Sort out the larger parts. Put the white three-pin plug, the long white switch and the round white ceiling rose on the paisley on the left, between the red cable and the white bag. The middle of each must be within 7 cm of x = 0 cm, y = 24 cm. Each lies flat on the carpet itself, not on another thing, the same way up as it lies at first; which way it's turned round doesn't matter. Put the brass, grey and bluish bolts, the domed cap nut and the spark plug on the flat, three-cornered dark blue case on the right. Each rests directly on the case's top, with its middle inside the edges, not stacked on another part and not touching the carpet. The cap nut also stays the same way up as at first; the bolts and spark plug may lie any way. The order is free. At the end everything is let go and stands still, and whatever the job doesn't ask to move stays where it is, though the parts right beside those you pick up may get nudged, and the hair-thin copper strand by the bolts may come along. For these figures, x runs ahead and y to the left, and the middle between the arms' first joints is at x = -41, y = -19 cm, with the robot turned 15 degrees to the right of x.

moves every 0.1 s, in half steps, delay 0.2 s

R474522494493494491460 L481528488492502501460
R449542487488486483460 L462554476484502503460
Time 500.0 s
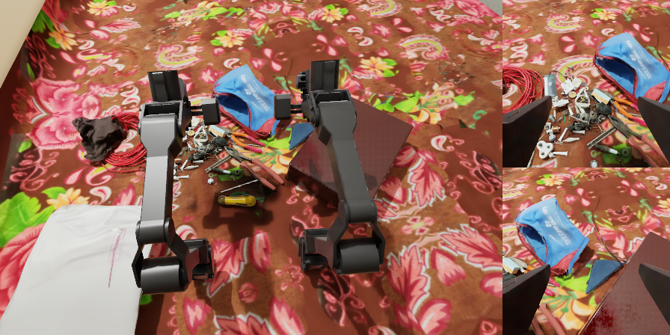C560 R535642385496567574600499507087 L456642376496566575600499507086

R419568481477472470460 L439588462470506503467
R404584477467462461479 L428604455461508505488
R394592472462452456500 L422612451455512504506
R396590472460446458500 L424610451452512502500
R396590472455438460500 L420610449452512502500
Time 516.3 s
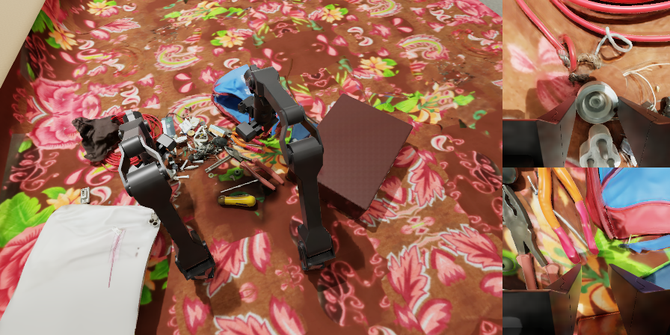C560 R508693394501600500574499567025 L416710369491599507554499584037

R468500495502500502500 L500466498
R436498492504500504500 L501434494500504500500
R395498486509500511500 L457420484500520500500
R375498483513500513500 L416430474498536500500
R365500478517500516500 L380458469500546502500
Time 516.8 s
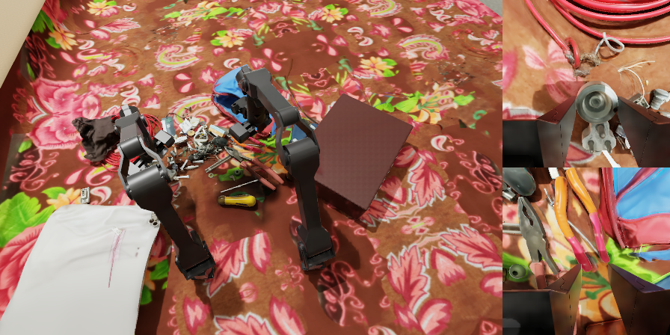C560 R499693393500600502574499567025 L415702368491599507556499583037

R365498478517498516500 L373488466498552502500
R367498480516500518500 L367506466498554502500
R365496480518500518500 L367506466500552502500
R365496480518500518500 L378524471502546502500
R365496480517500516500 L390546476500540502500
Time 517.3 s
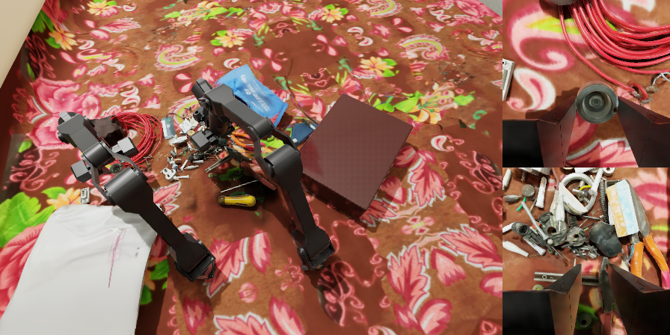C560 R466693388486598517574499568025 L384696359494599510585500553037

R371500480515500513500 L439556486500522500500
R375506481513500513500 L476552496500510500500
R409518486509500509500 L498538504
R439526490507500507500 L500524502
R476520500 L500510500
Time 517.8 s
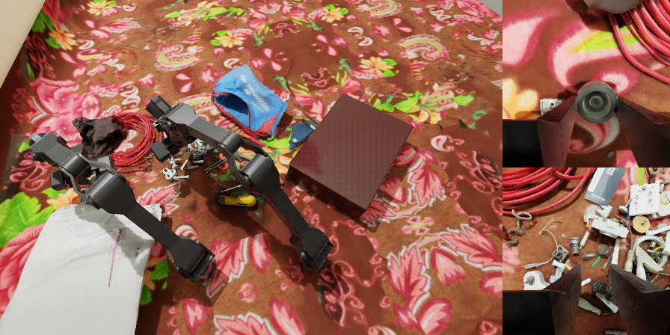C560 R436693384475592529573498568025 L367707355497599511594499533037

R494508499 L502504502
hold
hold
hold
hold
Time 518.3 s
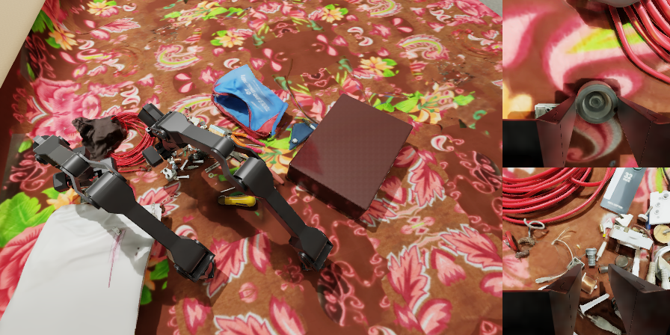C560 R429697383473591532574498568025 L367710355497599511594499533037

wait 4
R482518516502500502500 L500498500500500500514
R465532531505500507500 L500498498500500500512
R463544535504500504500 L500468500502500500508
R471548532 L502438496
R482538520 L502426496
R491524513 L502434496
R500510500 L500464498
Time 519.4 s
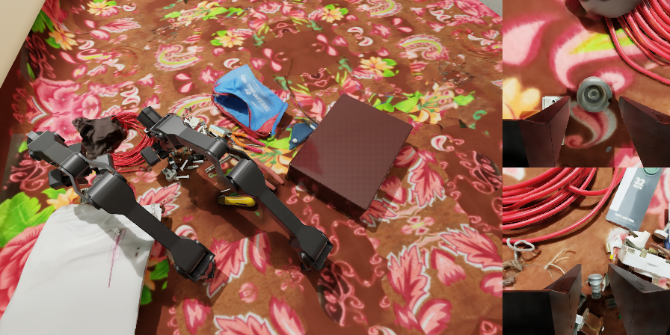C560 R423705388471590534574498567025 L367704355497599512594499533048

R507504493 L500488500
R511504487
R513502487
R511502493500500500492
R504500496500500500492
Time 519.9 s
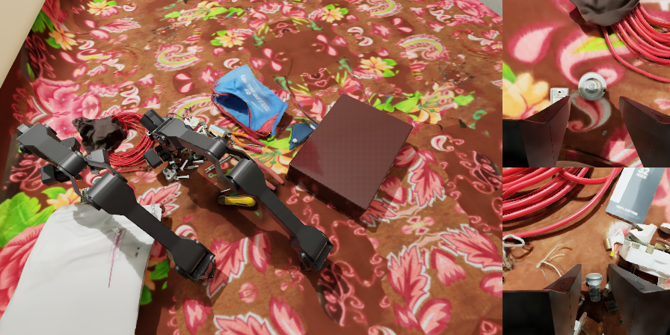C560 R424709388472590534574498567025 L367696354497599512594499533048

R502500500500500500491
R500498500500500502492
R500500500500500500494
hold
hold
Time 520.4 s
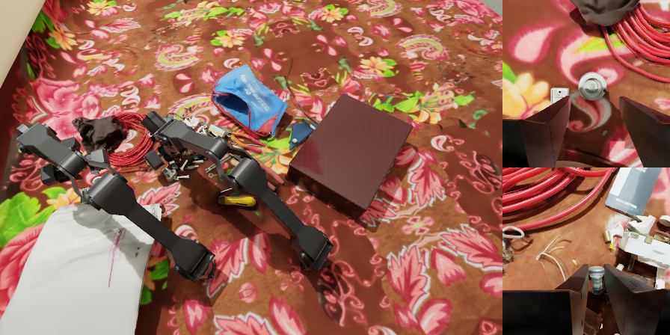C560 R425709387472590534574498567013 L367696354497599512594499533048

hold
R500502498500500500505
hold
hold
hold
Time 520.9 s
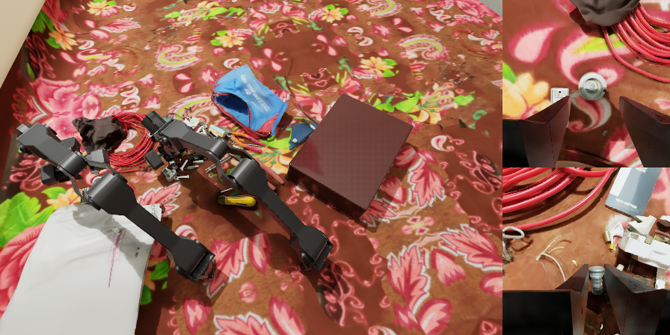C560 R425709387472590534574498567012 L367696354497599512594499533048

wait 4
R509464495
R517432488
R555414495498496498500
R587414510496496496500
R620450527495496491500
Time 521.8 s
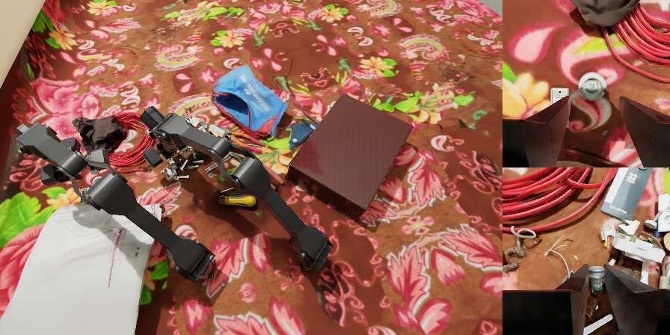C560 R428700386471590534574498567012 L367696354497599512594499533048

R631478534495494491500
R639498535495494491500 L530502503498498500500
R642500533495494491500 L560500505500496500500
R642502531495494491500 L597498511500492500500
R640502527493492489500 L617496513500488500500
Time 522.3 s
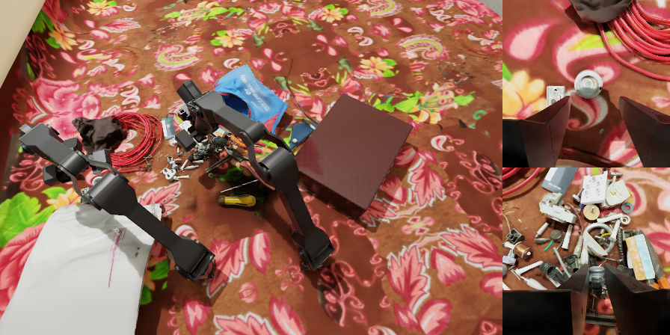C560 R459690393476593528571497570012 L371696354497599511594499533048

R642504525493492489500 L627498514500486500500
R642502527493494491500 L627498514502486500500
R642504527493494491500 L627498512500486500500
R642502527493492491500 L627498514500486500500
R642502525493492491500 L623500511500486498500
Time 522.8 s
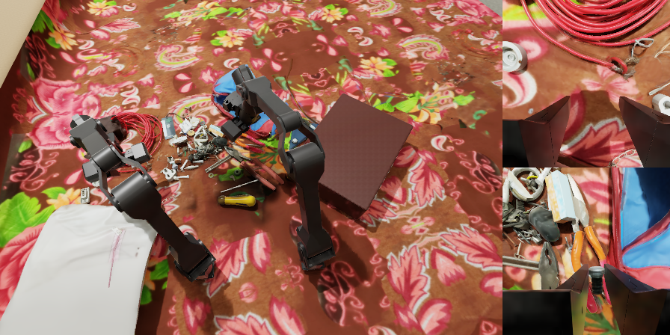C560 R491690400480596522567497574012 L398695357496599511591499541048

R640502525495494491500 L619502513502488498500
R642506525495494491500 L588508508500490500500
R640506525495494491500 L560516505500494500500
R625534521495494493500 L526512502
R607564518494496495500 L510504501
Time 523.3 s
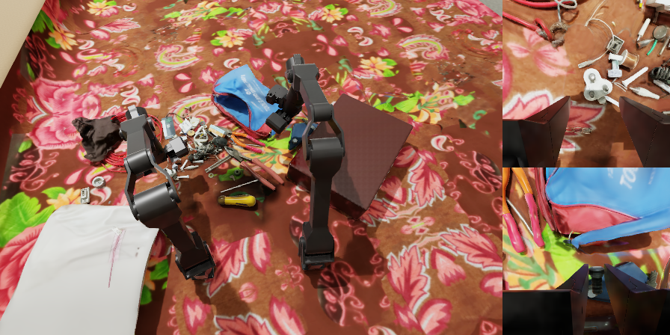C560 R526690406486598515563497578012 L427695361495599510586499551048

R555572513
R517564508
R496542504
R496530502
R500512500
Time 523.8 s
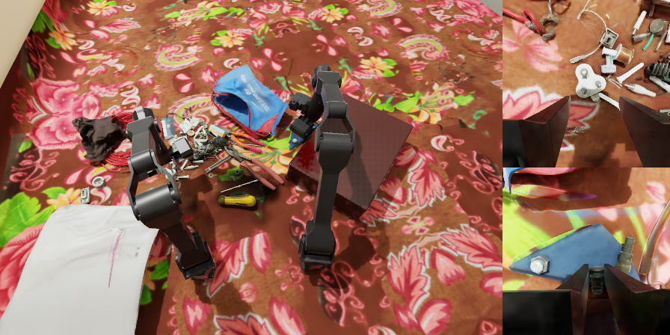C560 R547704409488599511560498580012 L430697361495599510586499552048

hold
hold
hold
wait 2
R500500500500498500514 L495526506
R498500500498498500510 L491552511
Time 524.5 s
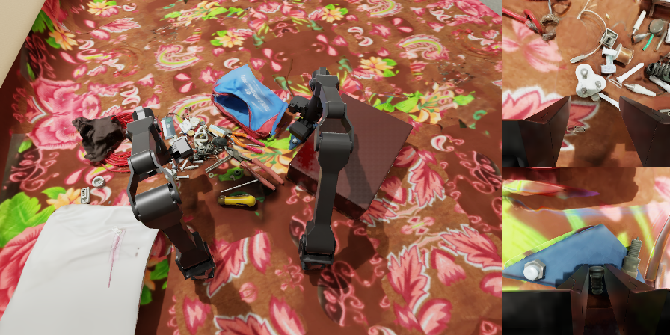C560 R547707409488599511560498580012 L430697361495599510586499552048

R498470496500500500505 L491558509
R499442494 L493550505
R453438482502504500509 L497534506
R409450468500508502507 L498522504
R383470461500510502500 L500512502
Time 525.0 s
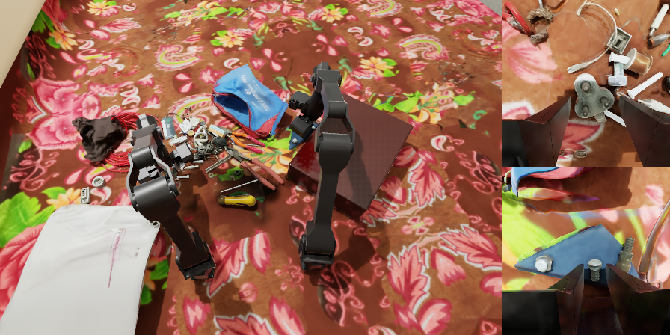C560 R546700408488599512560498580022 L429708363495599510585499552048

R387480466502510502500 L500504500
R412490472502506502500 L500500500500498500483
R434494480 L500500500500498500483
R469498489 L500500500500500500492
R492498497 L500500500500500500494
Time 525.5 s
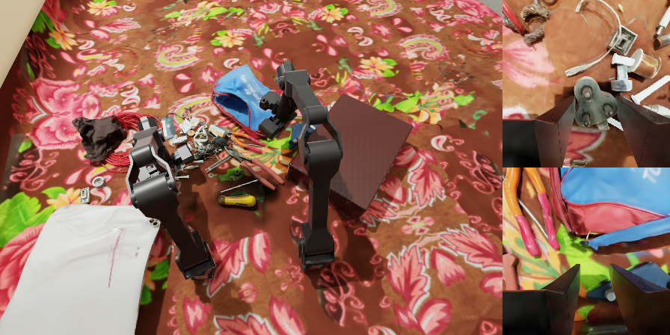C560 R520693401488598513565498576028 L429710363495599510585499552039

L500500500500500500494
L500500500500500500494
L500500500500500500504
R471500489500504500500 L498466496
R440500480 L499432494
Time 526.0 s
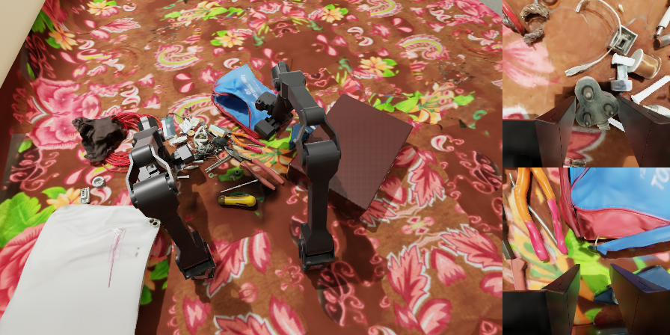C560 R518693400488598513566498575028 L429710363495599510585499552038

R403502463500506502500 L457422482500506502500
R385500457502508502500 L415432466500512502500
R376500453502510504500 L381462459500516502500
R376500453500512504500 L373490460500518500500
R378500453500512504500 L371508460498518500500
